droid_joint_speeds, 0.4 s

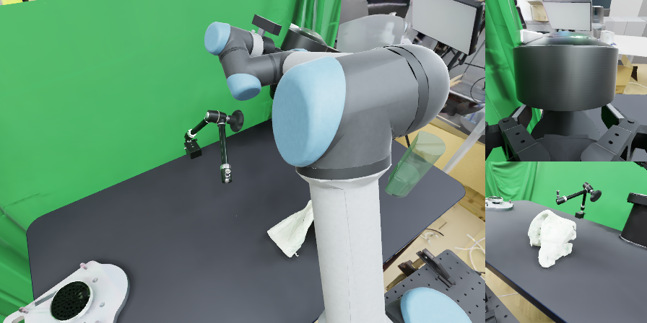R joints -188 -57 80 -141 -151 57, 716 -190 345, 10 -90 -42, -99 -12 1, 85. Camera 57 334 748, 60 -32 -73, -47 -88 0

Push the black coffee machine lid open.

[-0.02, -0.01, -0.03, 0.01, 0.01, -0.03, 0.00]
